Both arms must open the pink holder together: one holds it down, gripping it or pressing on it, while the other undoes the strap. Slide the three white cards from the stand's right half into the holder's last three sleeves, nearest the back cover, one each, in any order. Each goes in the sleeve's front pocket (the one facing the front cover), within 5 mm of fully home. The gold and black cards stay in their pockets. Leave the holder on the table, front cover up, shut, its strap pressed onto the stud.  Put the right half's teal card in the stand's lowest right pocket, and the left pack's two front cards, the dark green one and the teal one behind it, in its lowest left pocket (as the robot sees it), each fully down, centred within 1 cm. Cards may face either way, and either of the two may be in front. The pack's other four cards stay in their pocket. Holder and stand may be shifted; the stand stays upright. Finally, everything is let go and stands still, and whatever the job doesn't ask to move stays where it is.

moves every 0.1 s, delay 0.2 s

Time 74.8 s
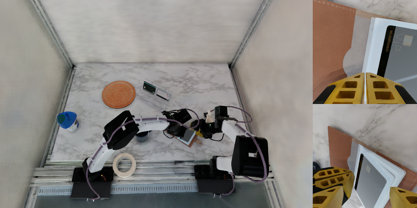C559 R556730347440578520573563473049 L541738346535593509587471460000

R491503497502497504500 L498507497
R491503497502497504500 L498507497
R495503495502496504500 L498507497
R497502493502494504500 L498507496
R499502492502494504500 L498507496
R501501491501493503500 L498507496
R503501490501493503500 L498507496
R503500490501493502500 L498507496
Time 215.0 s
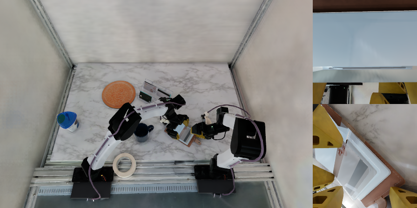C559 R558734344433574505574567495049 L543735346553577465558498582084

R503503498
R503503498
R503503498
R503503498
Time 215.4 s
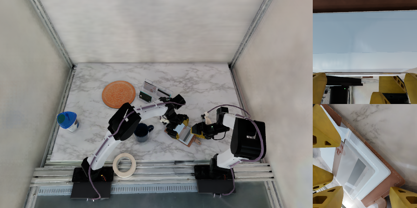C559 R558734344433574505574567495049 L543735346552578465558497581084

R503503498 L500500500499500500500
R503503498 L500500500498500500500
R502501498 L501500500497500499500
R502499498 L501500500496500499500
R501495499499501497500 L502500500495500498500
R499491499499502496500 L502500500494500498500
R496490499498508493500 L503501499494500499500
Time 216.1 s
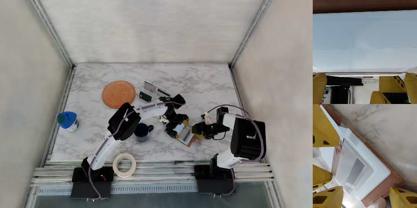C559 R558734344433574505574567495049 L543734346552578465559497581084

R494491500497514491500 L503502499493498499500
R493492501497519490500 L503503499491496500500
R494493506497523489500 L502505498489493502500
R497493510499521492500 L502505498489493502500
